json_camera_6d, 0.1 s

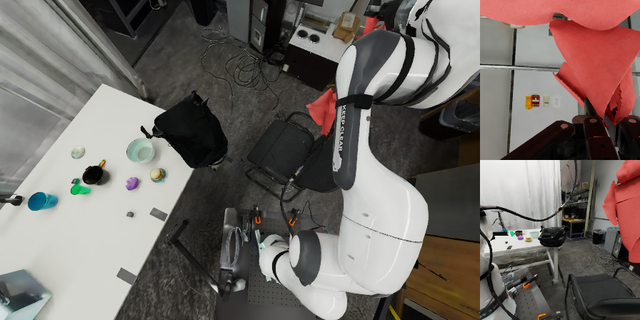R 359 -375 433, 19 -63 76, -98 -21 6, 11. Camera 1089, 0 -27 -96
{"arm": {"position": [0.359, -0.375, 0.433], "rotation": [-0.120, 0.749, 0.652, -0.975, -0.212, 0.063], "gripper": 0.011}}

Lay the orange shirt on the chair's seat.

{"arm": {"position": [0.359, -0.375, 0.433], "rotation": [-0.120, 0.748, 0.652, -0.975, -0.211, 0.062], "gripper": 0.000}}
